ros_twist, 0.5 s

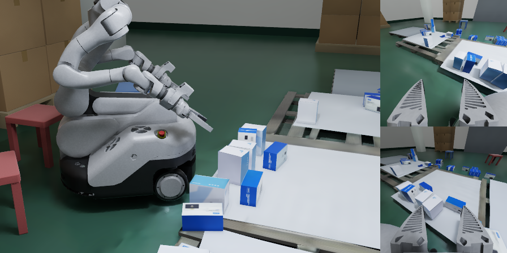R 350 -278 324, 79 -1 -61, -1 -100 1, 119. L 337 276 306, 77 2 -63, 1 -100 -2, 119. Base. Camera -14 -1979 948, 16 93 -34, 99 -17 0

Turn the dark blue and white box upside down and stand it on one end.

right_twist: {linear: {x: 0.000, y: 0.000, z: 0.000}, angular: {x: 0.00, y: 0.00, z: 0.00}}
right_gripper: {position: 0.119}
left_twist: {linear: {x: 0.000, y: 0.000, z: 0.000}, angular: {x: 0.00, y: 0.00, z: 0.00}}
left_gripper: {position: 0.119}
cmd_vel: {linear: {x: 0.017, y: 0.001}, angular: {z: 0.095}}
